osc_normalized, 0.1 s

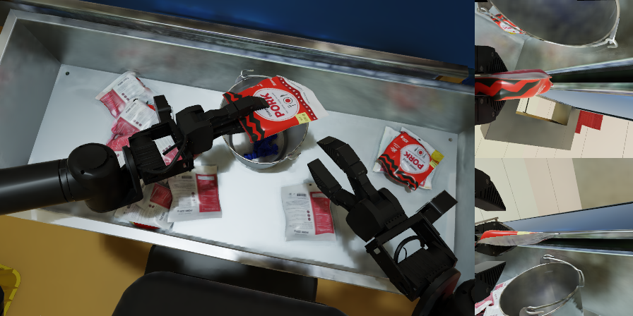R 351 -115 373, 70 67 -25, -34 0 -94, 68. L 429 4 338, 54 -81 -21, 35 -1 94, 21. Camera 159 3 991, 24 5 -97, 19 -98 0

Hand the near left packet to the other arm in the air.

[0.000, 0.000, 0.000, 0.000, 0.000, 0.000, -0.25, 0.000, 0.000, 0.000, 0.000, 0.000, 0.000, 1.00]
